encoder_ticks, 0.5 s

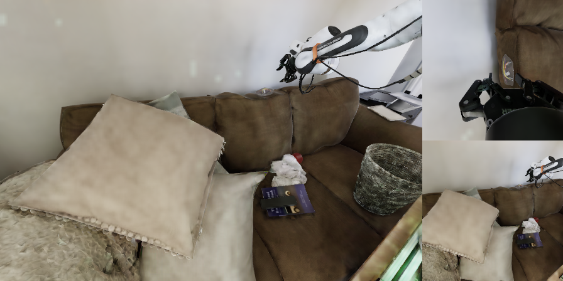R joints -23 45 10 -81 -3 172 -96, 864 -233 669, 70 -13 -70, -69 12 -71, 68. Camera 149 672 944, 69 -45 -57, -51 -86 6
1785,2559,2161,1132,2009,4000,950,68

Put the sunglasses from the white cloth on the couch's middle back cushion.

1775,2537,2172,1097,2010,4005,954,68
